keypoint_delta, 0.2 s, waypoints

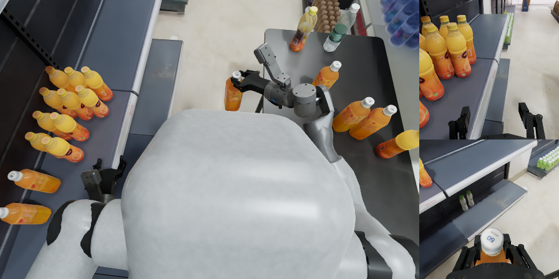R 96 646 490, -63 44 65, 72 0 69, 31. L -350 778 233, -13 24 96, 99 -2 14, 71. Camera 894, 0 93 37, 100 0 0

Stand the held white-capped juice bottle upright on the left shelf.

R462497499504499497455499458 L520490525555501481544499521
